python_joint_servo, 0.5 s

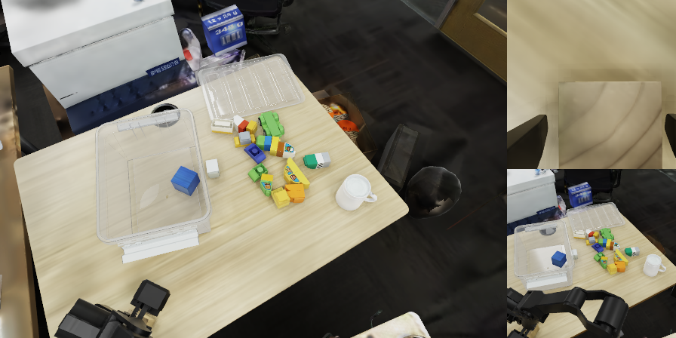R joints 45 94 52 -27 0 0, 243 241 46, 24 25 -94, 70 -71 0, 67. Camera 152 5 749, 44 -17 -88, -37 -93 0
arm.servo_j([0.779, 1.639, 0.901, -0.477, -0.004, 0.000])
arm.gripper.move(0.067)

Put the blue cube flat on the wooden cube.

arm.servo_j([0.735, 1.488, 1.022, -0.745, 0.009, -0.044])
arm.gripper.move(0.086)
